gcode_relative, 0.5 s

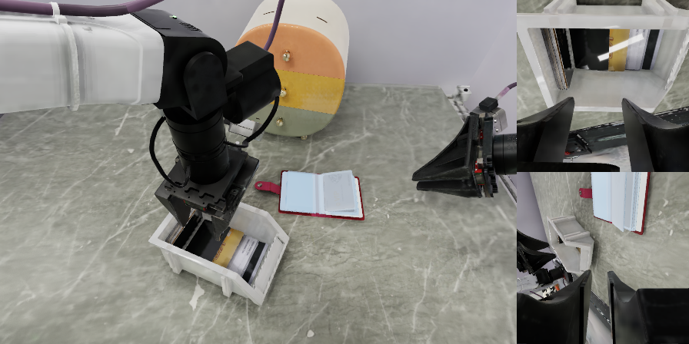R 314 -281 128, 40 74 -54, -7 -57 -82, 19. L 237 50 109, 11 -3 -99, -39 -92 -1, 50. Camera -14 -20 501, 66 -1 -75, 1 -100 3

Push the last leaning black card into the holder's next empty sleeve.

T1 G91 G1 X-0.3 Y0.7 Z0.7 A0.4 B0.0 C0.1 S20.4
T2 G91 G1 X2.4 Y2.1 Z-21.6 A-1.7 B-1.8 C-0.2 S32.1
